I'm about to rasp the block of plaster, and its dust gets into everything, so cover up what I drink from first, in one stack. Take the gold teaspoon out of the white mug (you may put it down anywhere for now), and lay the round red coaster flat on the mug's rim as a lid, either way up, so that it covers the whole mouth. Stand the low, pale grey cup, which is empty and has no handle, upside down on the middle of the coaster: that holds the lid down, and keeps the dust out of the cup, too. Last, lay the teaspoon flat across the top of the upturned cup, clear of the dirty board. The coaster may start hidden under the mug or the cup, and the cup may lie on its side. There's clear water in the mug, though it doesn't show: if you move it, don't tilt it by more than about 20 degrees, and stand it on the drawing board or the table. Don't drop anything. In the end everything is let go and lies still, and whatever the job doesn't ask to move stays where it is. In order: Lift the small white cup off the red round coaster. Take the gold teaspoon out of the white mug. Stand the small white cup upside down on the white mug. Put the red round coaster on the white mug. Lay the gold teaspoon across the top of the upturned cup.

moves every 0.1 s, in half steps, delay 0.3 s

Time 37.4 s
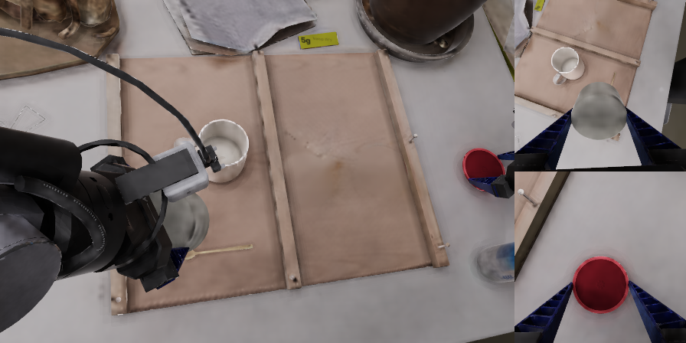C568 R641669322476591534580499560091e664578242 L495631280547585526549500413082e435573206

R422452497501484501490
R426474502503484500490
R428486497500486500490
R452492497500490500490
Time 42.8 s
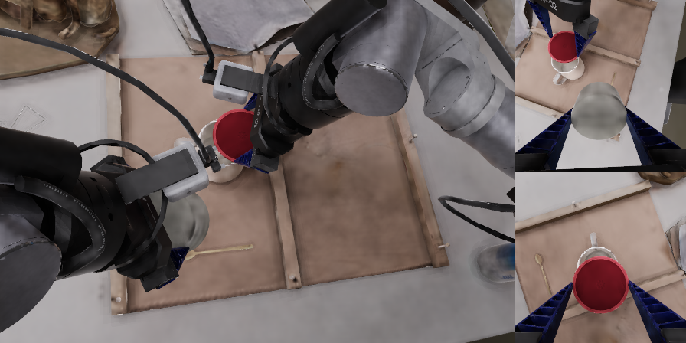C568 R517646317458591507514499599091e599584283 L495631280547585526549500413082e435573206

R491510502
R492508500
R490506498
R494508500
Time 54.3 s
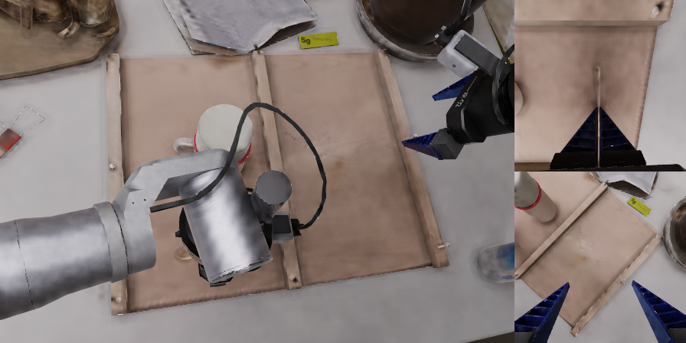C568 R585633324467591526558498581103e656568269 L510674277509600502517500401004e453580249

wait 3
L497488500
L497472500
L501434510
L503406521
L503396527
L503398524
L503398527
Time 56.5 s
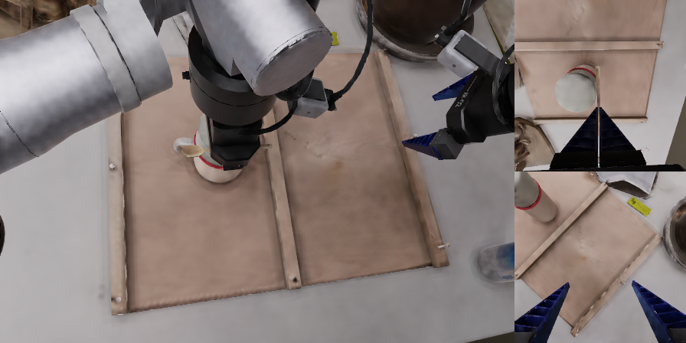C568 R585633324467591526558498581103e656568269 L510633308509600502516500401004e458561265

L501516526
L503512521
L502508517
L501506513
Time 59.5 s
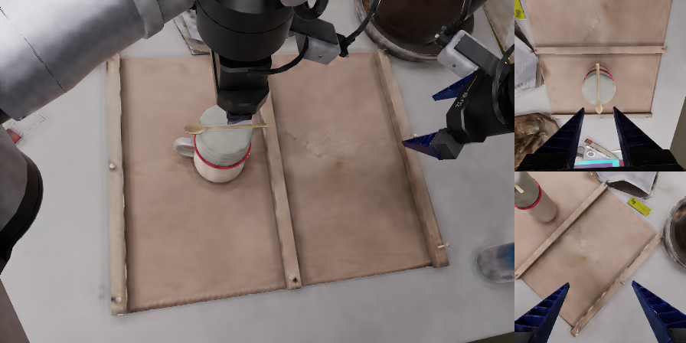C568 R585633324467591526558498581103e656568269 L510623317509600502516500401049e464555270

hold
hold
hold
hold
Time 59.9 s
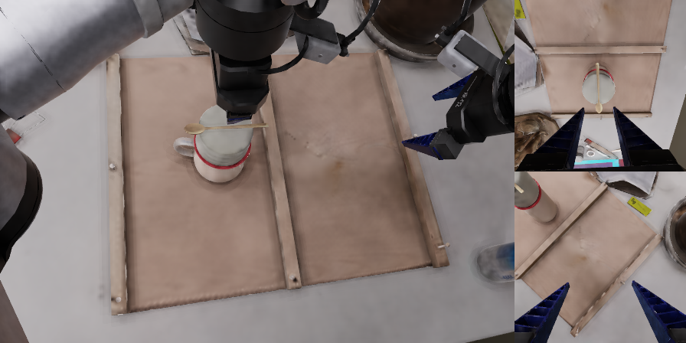C568 R585633324467591526558498581103e656568269 L510622317509600502516500401049e464555270

hold
hold
hold
hold
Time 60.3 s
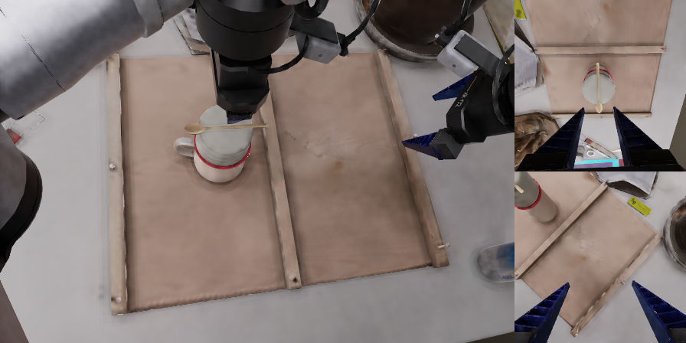C568 R585633324467591526558498581103e656568269 L510622317509600502516500401049e464555270

done
